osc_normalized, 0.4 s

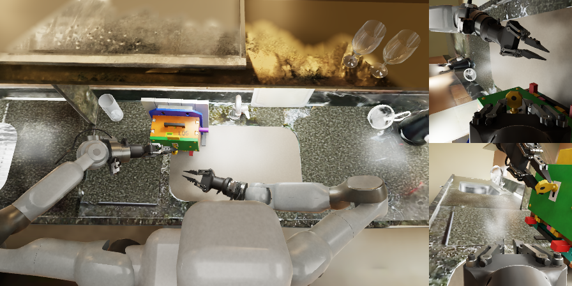R 319 100 80, 31 92 -26, 95 -27 17, 18. L 384 138 180, 20 -84 -51, 3 52 -85, 28. Camera 50 -5 1217, 33 -1 -94, 1 -100 1

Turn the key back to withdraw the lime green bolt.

[0.000, 0.000, 0.000, 0.000, 0.000, 0.000, 0.59, -0.011, -0.005, -0.006, -0.002, 0.004, -0.007, 0.59]
